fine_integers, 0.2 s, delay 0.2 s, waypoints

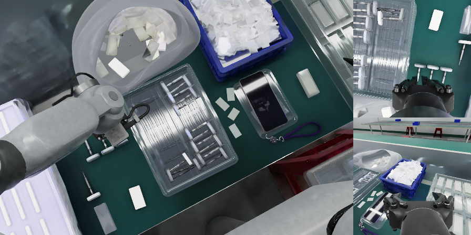R 300 -449 216, 75 34 -57, 41 -91 0, 89. L 414 160 56, 0 0 -100, -15 99 0, 14. Camera 170 102 1144, 18 -9 -98, -46 -89 0
30015,-44875,21603,-25675,-5439,-13373,8940,41390,15974,5570,2331,-31320,-62,1383

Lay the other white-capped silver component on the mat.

30015,-44875,21603,-25675,-5439,-13373,8940,38100,13538,8076,4116,-31129,-48,1444
